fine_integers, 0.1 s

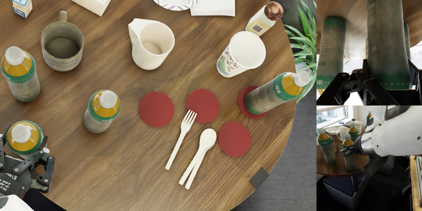R 555 265 132, 77 -28 -57, 34 94 0, 61. Camera 446 202 848, 22 -24 -95, -6 -97 24
55465,26485,13243,3745,21544,-1992,6056

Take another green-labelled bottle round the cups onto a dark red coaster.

55270,26305,13254,3735,21559,-2009,2034
